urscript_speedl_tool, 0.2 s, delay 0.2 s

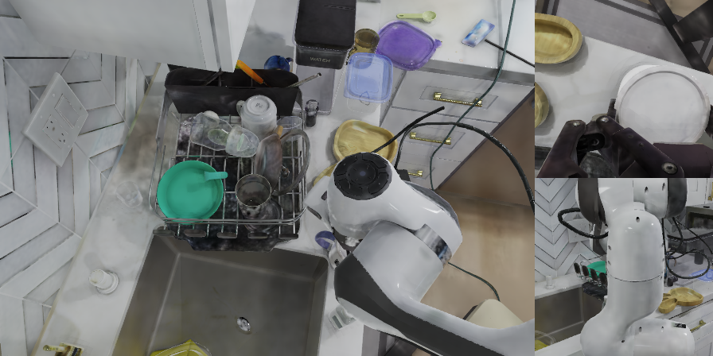R 177 737 211, 18 98 2, 7 0 -100, 82. Camera 814, 0 89 45, 100 -1 0

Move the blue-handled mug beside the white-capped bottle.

speedl(in_tool([0.000, 0.000, 0.000, -0.03, 0.00, -0.01]), a=5)
rq_move(0)
